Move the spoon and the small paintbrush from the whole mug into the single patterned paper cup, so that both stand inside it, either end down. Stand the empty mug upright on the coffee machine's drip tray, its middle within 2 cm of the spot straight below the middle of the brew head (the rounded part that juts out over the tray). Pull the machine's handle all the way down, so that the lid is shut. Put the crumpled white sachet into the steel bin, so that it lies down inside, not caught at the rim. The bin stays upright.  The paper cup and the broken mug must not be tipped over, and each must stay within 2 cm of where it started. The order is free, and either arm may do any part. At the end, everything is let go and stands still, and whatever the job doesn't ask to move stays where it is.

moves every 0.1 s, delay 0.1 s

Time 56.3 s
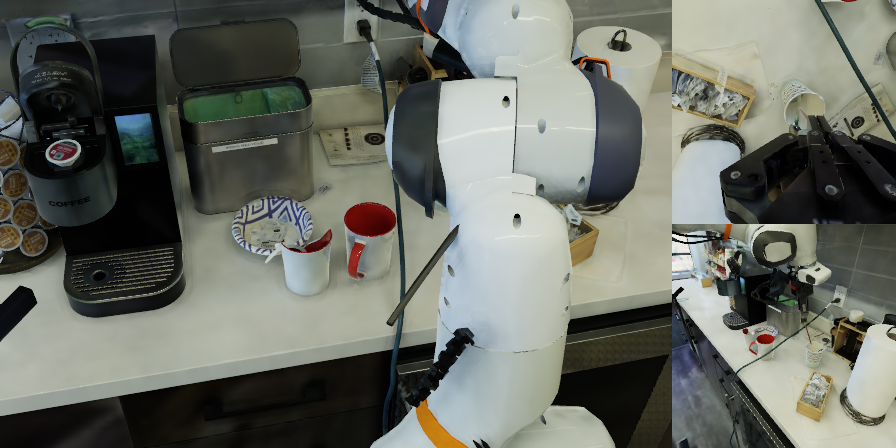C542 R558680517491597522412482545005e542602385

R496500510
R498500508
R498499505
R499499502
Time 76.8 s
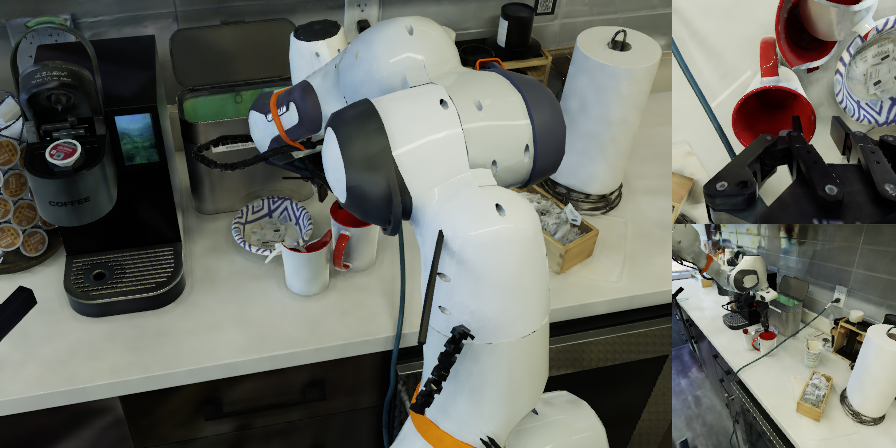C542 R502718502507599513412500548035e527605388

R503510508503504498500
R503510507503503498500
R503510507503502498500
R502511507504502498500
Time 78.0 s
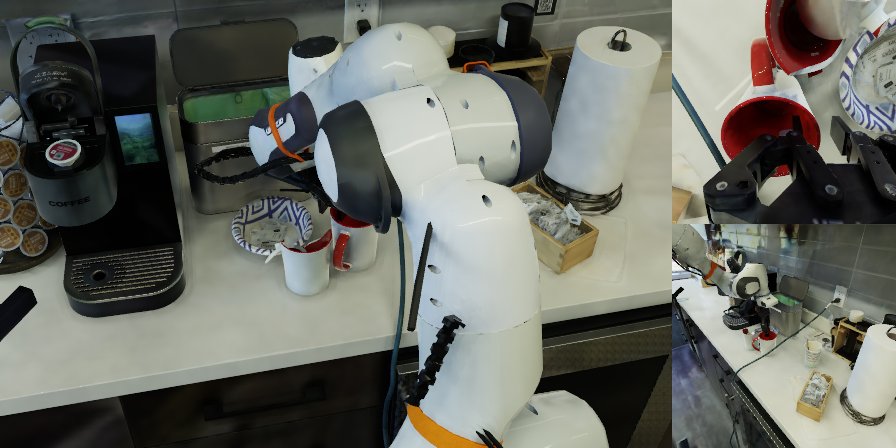C542 R502724503508599513414500551035e526607392

R503501503503501498464
R502502501502501499464
R501502499501500499467
R501501498500500500477
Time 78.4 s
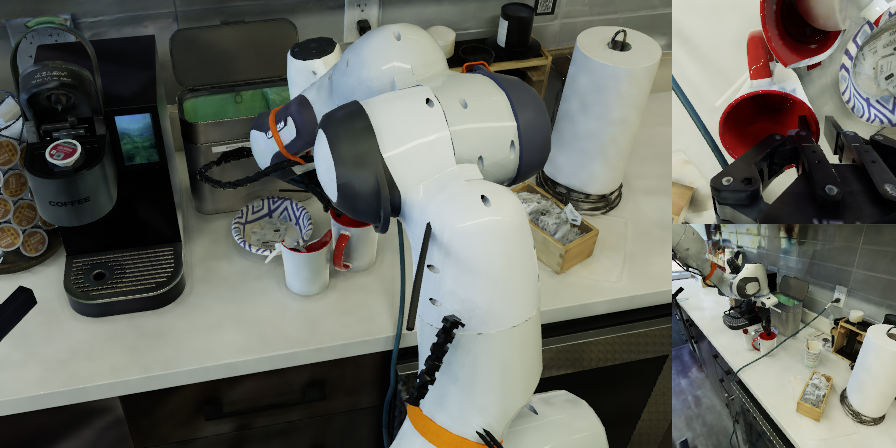C542 R502724504509598515415500552018e525607392

R501500498500500500486
R500500499500500500492
R500500499500500500492
R500500499500500500492
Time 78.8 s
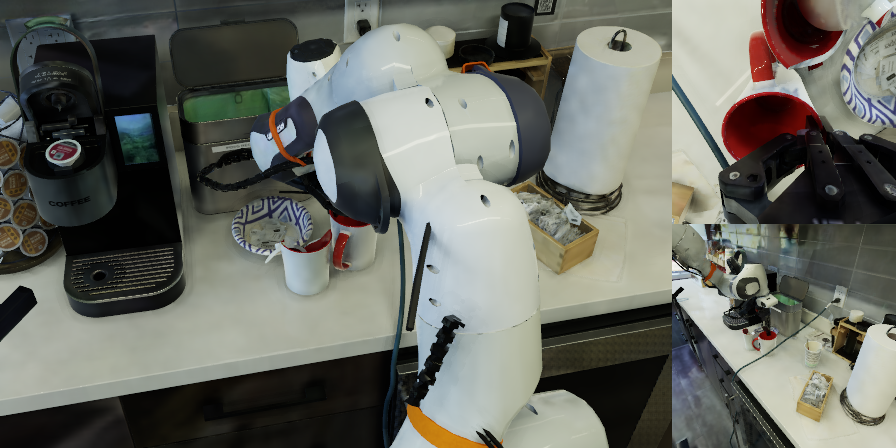C542 R503725504509598515415500552007e525607392

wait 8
R500493498500495500492
R499487496500490500492
R499487495500483500492
R498488494500477501493
R498488493500474501493
R499487493500473502493
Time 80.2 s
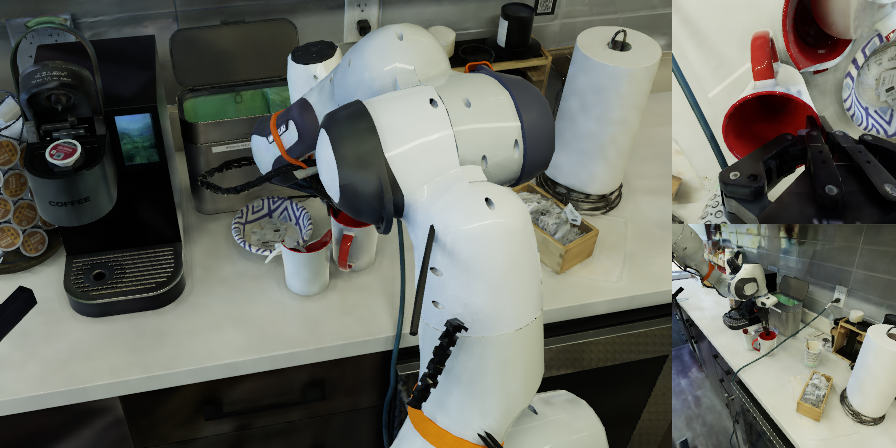C542 R502724503508598516408501539007e526606390

R500487493500472502493
R500487493499472502493
R500488492499472502493
R500488493500472503493
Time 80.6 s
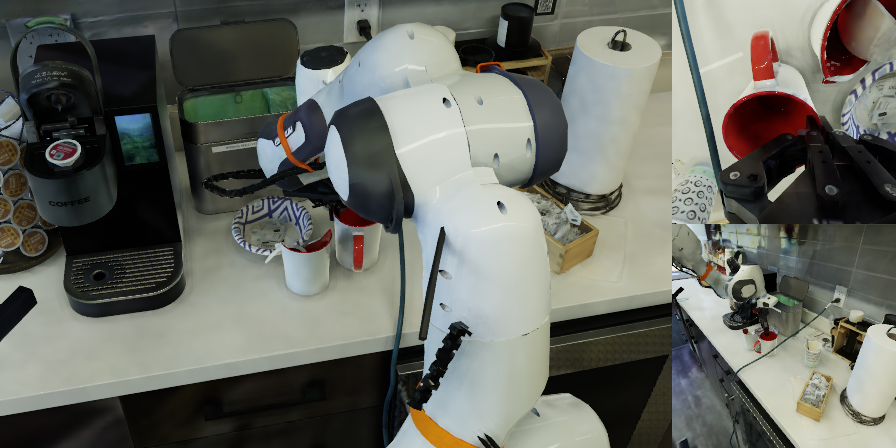C542 R503724501505598517401502513007e528605389

R500489493500472503493
R500490493500473503493
R499493495500480503493
R498496498501487503493
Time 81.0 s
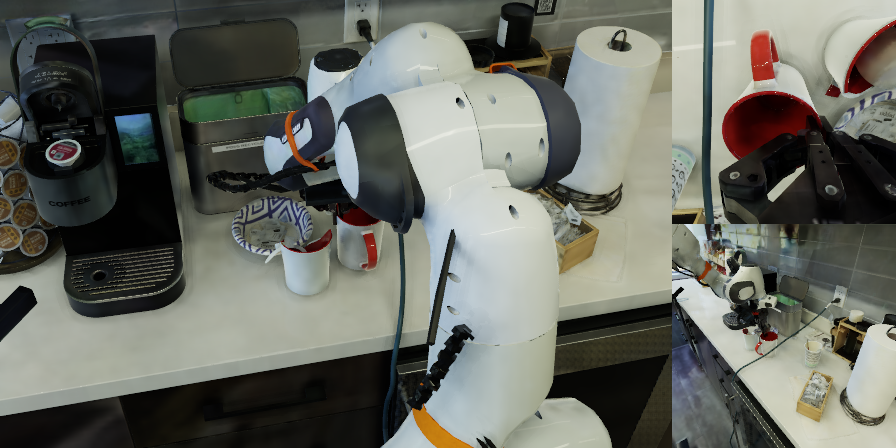C542 R504724498500599517401502487007e530604387

R498499500501492502493
R497501501500495502493
R497501501500496502493
R497501501500497502493
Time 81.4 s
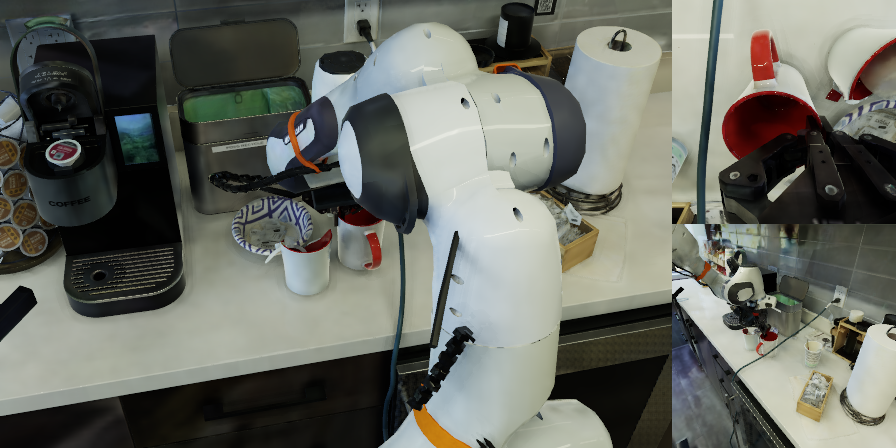C542 R504724498498598517402502480007e531603386

R497501501500497502493
R497501501499497502493
R497501501499497502493
R497501501499497502493
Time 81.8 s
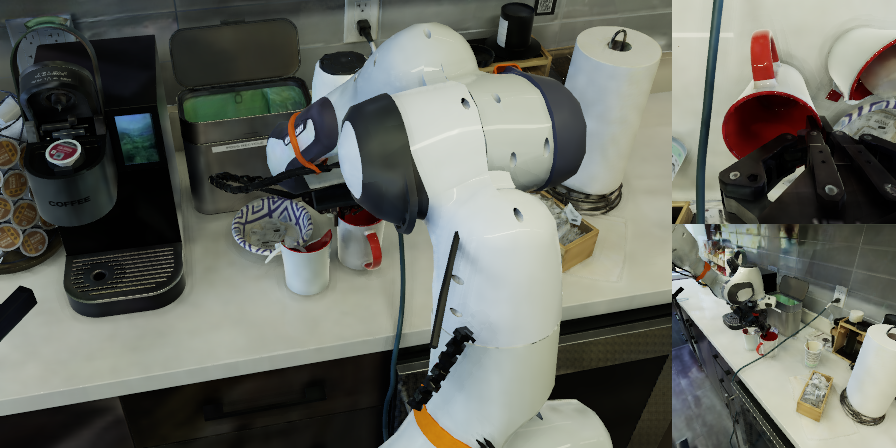C542 R504724498498598518402502480007e531603386

R498501501
R498501501
R498502501
R497502501
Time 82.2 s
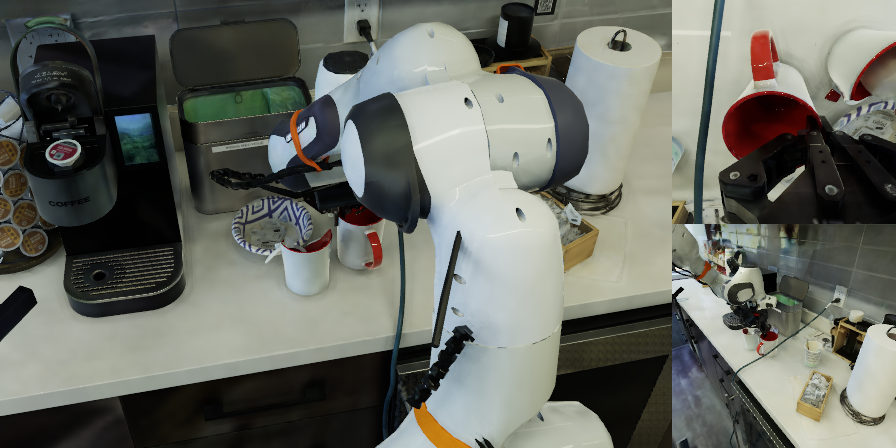C542 R504724498497598517403501478007e532603386

R497502501
R497502501
R497502501
R498502501500501501521
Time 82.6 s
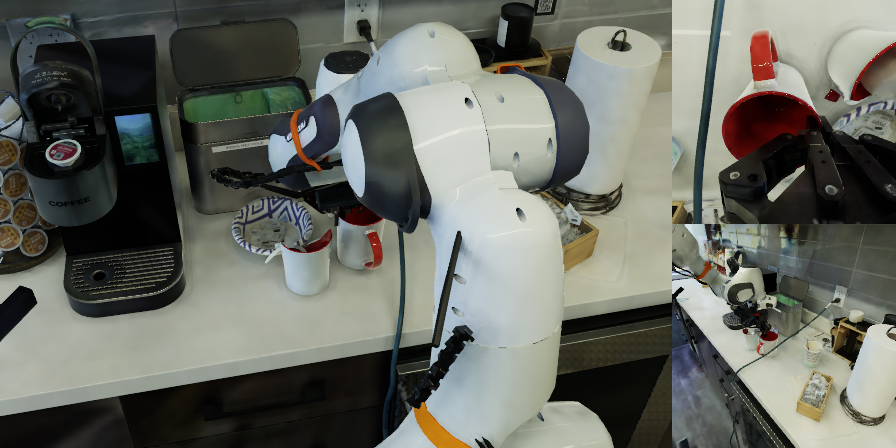C542 R504724498496598517403501477007e532603386

R498502501500501501521
R498502501500500500520
R501499503500500499511
R503496504
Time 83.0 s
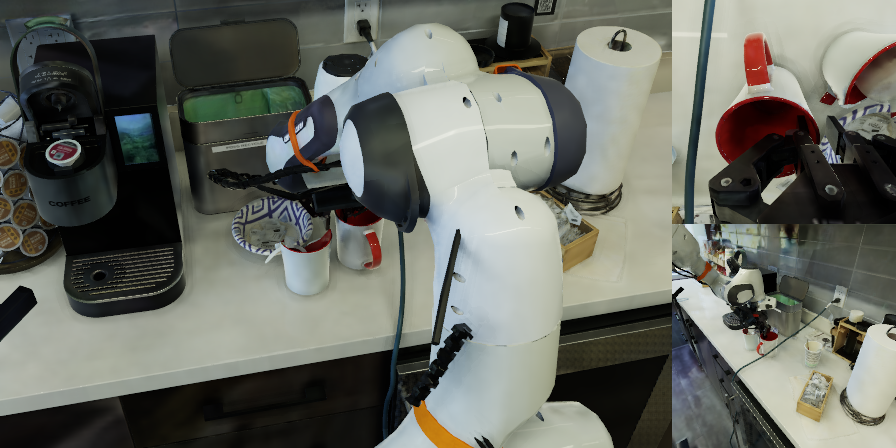C542 R502726497495599516403499478027e531603387

R504495504
R504495504
R503497502
R503498501
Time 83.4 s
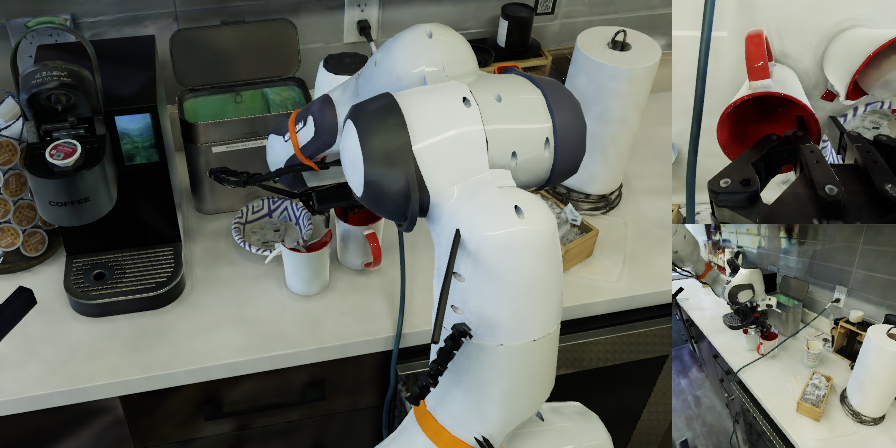C542 R502725498495598517403499478028e531604387

R503499499
R503500499
R502500498
R501484498
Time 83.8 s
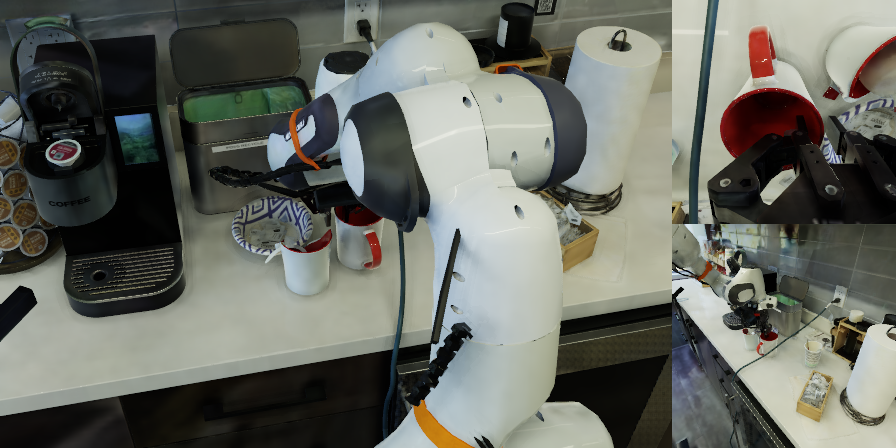C542 R503725498496598517403500478028e532603387

R500469498500500500500
R509461493508499502505
R518459487515497504505
R526470477520496506509
